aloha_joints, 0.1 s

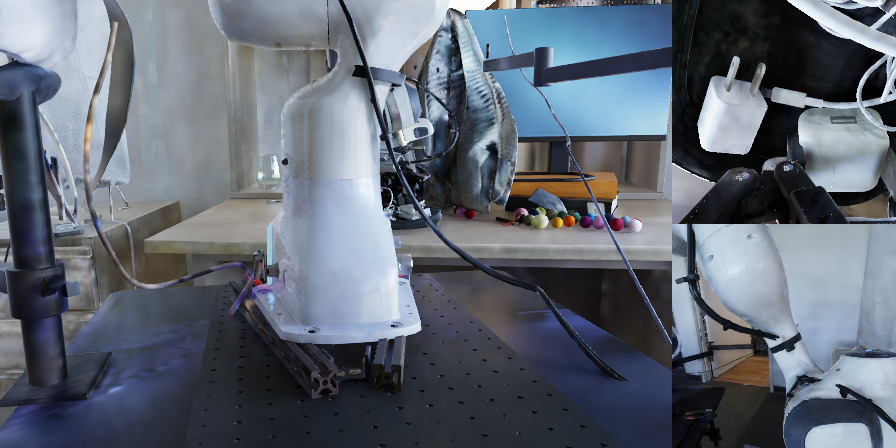R joints -10 44 -14 -108 -15 167 49, 634 -276 24, 19 -28 -94, 82 57 0, 46. Camera -657 99 260, 97 -15 -20, -16 -99 -2
[-0.170, 0.761, -0.238, -1.887, -0.264, 2.915, 0.864, 0.52]

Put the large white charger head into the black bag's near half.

[-0.165, 0.758, -0.244, -1.893, -0.266, 2.914, 0.867, 0.07]
